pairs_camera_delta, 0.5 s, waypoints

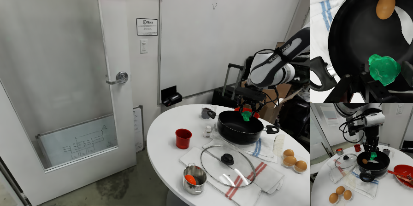R 529 62 870, 1 88 47, -61 -37 70, 51. Camera 612, 1 -89 -46

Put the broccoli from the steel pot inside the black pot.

position x=+25 y=+68 z=+76 rotation rx=-0.9 ry=-0.5 rz=+0.9 grip=-40
